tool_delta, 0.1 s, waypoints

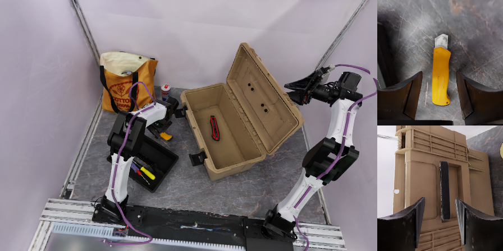R 421 623 591, -74 20 64, 32 95 7, 54. L -127 936 572, -39 89 25, 57 1 82, 58. Camera 953, 2 84 55, 100 -3 0

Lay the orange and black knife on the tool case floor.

R500500500499501501501 L500503500500500499458
